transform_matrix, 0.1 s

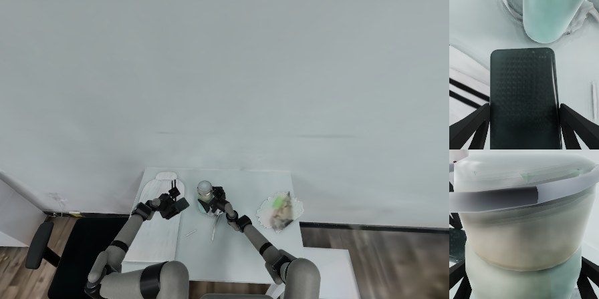R 562 102 131, 63 77 -4, 77 -63 0, 89. L 513 255 107, 29 -50 -82, -86 -51 0, 64. Camera -60 14 1180, 66 -2 -75, -6 -100 -3
right matrix: 0.031 0.773 0.634 0.562 0.031 -0.635 0.772 0.102 0.999 -0.005 -0.044 0.131; gripper: 0.089
left matrix: 0.413 -0.862 0.292 0.513 -0.705 -0.506 -0.497 0.255 0.576 -0.001 -0.817 0.107; gripper: 0.064

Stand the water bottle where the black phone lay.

right matrix: 0.032 0.778 0.627 0.563 0.030 -0.628 0.778 0.105 0.999 -0.006 -0.044 0.130
left matrix: 0.413 -0.862 0.293 0.513 -0.705 -0.507 -0.496 0.255 0.576 -0.001 -0.817 0.107; gripper: 0.023
